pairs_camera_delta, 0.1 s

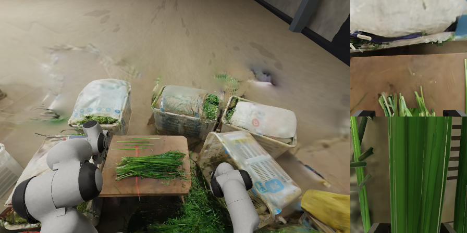R 450 616 1424, 5 83 56, 94 -23 26, 33. L -449 237 1070, -2 70 71, 1 -71 71, 60. Camera 1495, 2 -70 -71

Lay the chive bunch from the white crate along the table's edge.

R: position x=-35 y=-7 z=-40 rotation rx=+0.1 ry=+0.0 rz=-0.1 grip=-4 | L: position x=+0 y=+0 z=+0 rotation rx=+0.0 ry=+0.0 rz=-0.1 grip=+1
